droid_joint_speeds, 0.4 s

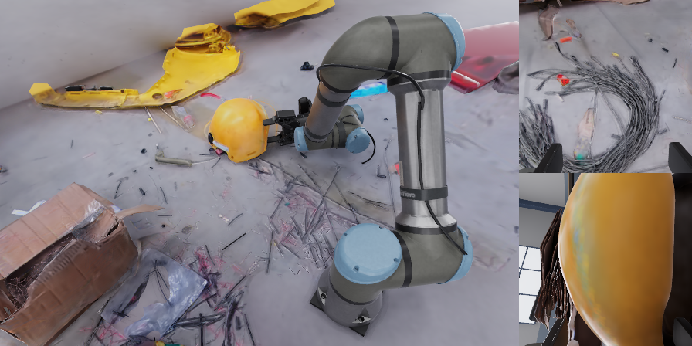R joints -139 -132 -114 -29 173 -16, 454 -702 79, 76 64 -12, 2 -21 -98, 88. L joints -46 -53 -109 -85 71 41, 378 433 435, 52 0 -86, -2 -100 -2, 87. Camera -16 7 795, 39 -56 -73, -83 -56 -1

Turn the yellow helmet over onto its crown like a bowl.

[0.09, -0.11, 0.02, 0.57, -0.01, 0.47, 0.00, 0.00, 0.00, 0.00, 0.00, 0.00, 0.00, 0.00]
